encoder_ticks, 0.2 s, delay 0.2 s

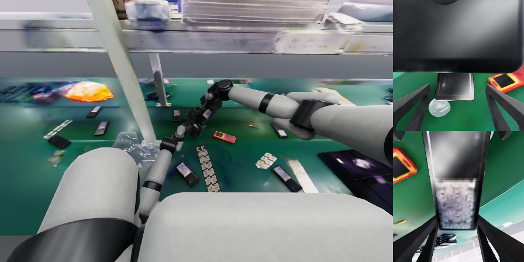R joints -56 14 -56 -73 -52 5 -74, 648 -28 133, 37 -12 -92, 68 71 18, 52. L joints 12 16 -11 -118 -9 17 -33, 584 40 97, 73 -64 -25, -68 -71 -18, 80. Torso joints 600. Base. Camera 65 59 566, 69 0 -72, 0 -100 1
1412,2204,1411,1215,1453,2102,1203,52,2182,2226,1927,708,1948,2238,1671,80,600,0,0,2048

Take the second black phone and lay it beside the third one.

1412,2204,1411,1215,1453,2102,1202,33,2182,2225,1927,710,1947,2237,1671,40,600,0,0,2048
